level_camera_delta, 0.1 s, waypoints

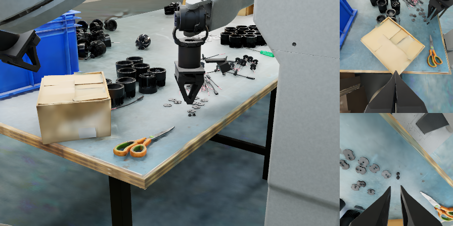R 48 378 995, 0 100 0, 10 0 -100, 19. L -289 244 840, 34 77 54, 85 0 -53, 0. Camera 426, 0 39 92, 100 0 0

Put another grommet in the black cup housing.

R505515499501501500501 L500500500501500500500
